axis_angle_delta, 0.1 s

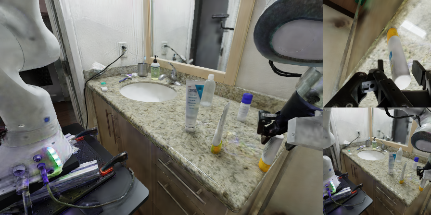R 393 -525 93, 37 18 -91, -37 93 3, 49. Camera -22 -512 330, 66 60 -44, 68 -73 2

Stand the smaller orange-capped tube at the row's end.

position: 0.4 0.2 -0.7; rotation: -0.68 -0.67 -0.30 1.4; gripper: 0.9
